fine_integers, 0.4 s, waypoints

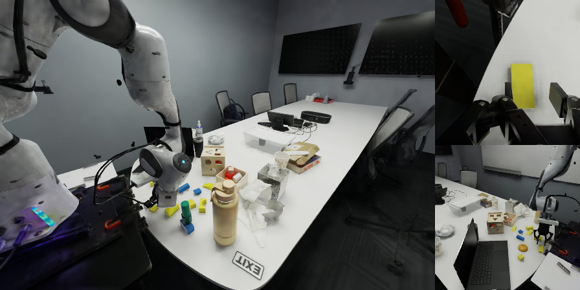R 286 14 43, -24 55 -80, 92 40 1, 47. Camera 189 -573 584, 57 69 -44, 77 -64 -1
28565,1366,4343,-14024,-21483,-4738,4710

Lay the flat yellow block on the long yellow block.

27680,2158,1903,-14021,-21661,-4599,4733
